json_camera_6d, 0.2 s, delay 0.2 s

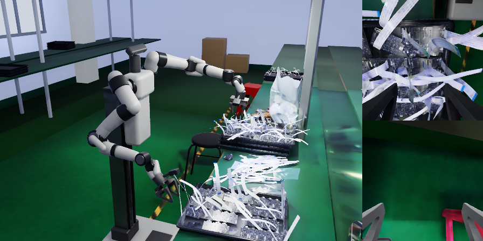R -33 373 1598, 65 74 -13, -32 11 -94, 89. L 330 -46 1929, -8 93 37, -94 -20 29, 54. Base. Camera 846, 0 -94 -34
{"right": {"position": [-0.033, 0.373, 1.598], "rotation": [0.685, -0.658, -0.314, -0.322, 0.114, -0.940], "gripper": 0.089}, "left": {"position": [0.330, -0.046, 1.929], "rotation": [-0.340, 0.323, -0.883, -0.937, -0.196, 0.289], "gripper": 0.054}, "base": [0.000, 0.000, 0.000]}

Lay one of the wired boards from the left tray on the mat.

{"right": {"position": [-0.033, 0.373, 1.598], "rotation": [0.684, -0.658, -0.314, -0.322, 0.114, -0.940], "gripper": 0.089}, "left": {"position": [0.330, -0.046, 1.929], "rotation": [-0.340, 0.323, -0.883, -0.937, -0.196, 0.289], "gripper": 0.054}, "base": [0.020, -0.002, 0.000]}
